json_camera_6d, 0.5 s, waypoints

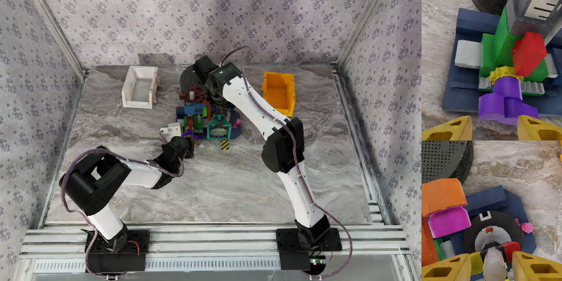R 49 -138 979, 16 6 99, 96 24 -17, 27. L -101 -6 1023, 13 -51 85, 97 -12 -23, 28. Camera 947, -1 -49 -87
{"right": {"position": [0.049, -0.138, 0.979], "rotation": [0.248, -0.968, 0.018, 0.956, 0.242, -0.166], "gripper": 0.027}, "left": {"position": [-0.101, -0.006, 1.023], "rotation": [-0.222, -0.849, -0.479, 0.966, -0.123, -0.228], "gripper": 0.028}}

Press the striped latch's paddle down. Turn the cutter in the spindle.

{"right": {"position": [0.049, -0.138, 0.979], "rotation": [0.249, -0.968, 0.019, 0.956, 0.243, -0.167], "gripper": 0.027}, "left": {"position": [-0.100, -0.009, 1.023], "rotation": [-0.229, -0.843, -0.487, 0.964, -0.127, -0.234], "gripper": 0.028}}
